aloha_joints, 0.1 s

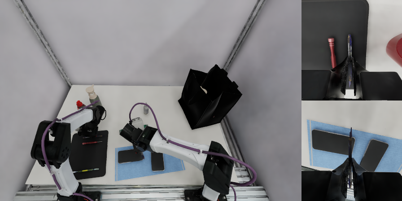R joints 60 103 81 -48 17 38, 220 16 108, 42 15 -90, 32 -95 -1, 7. L joints -8 112 72 -59 -33 -106, 322 323 20, -6 54 -84, 100 10 0, 7. Camera -49 -19 842, 62 -3 -79, -2 -100 2
[-0.141, 1.949, 1.249, -1.032, -0.568, -1.854, 0.08, 1.043, 1.797, 1.422, -0.839, 0.291, 0.665, 0.08]

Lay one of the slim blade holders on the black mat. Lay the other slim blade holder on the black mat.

[-0.126, 1.942, 1.242, -1.036, -0.603, -1.853, 0.00, 1.097, 1.843, 1.441, -0.703, 0.247, 0.558, 0.00]
